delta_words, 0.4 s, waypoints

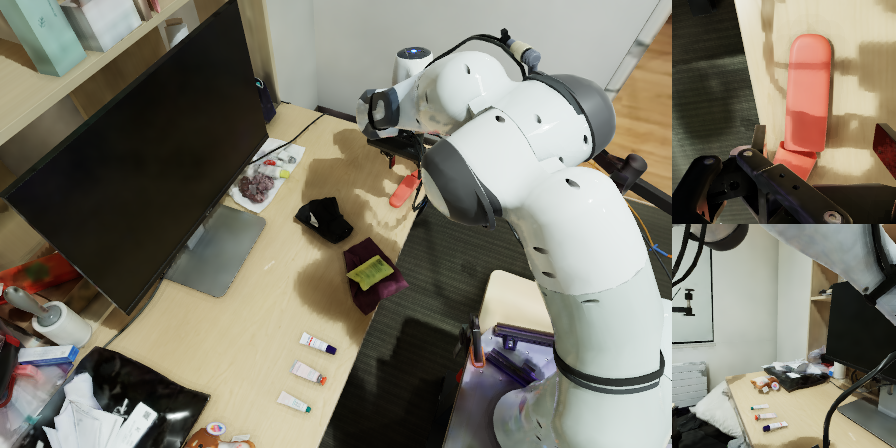R 187 840 760, 8 100 -5, -83 9 55, 79. Camera 921, 0 82 57, 100 0 0

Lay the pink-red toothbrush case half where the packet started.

R left 4 down 9 away 2 tipnear 1 tipright 1 close 1
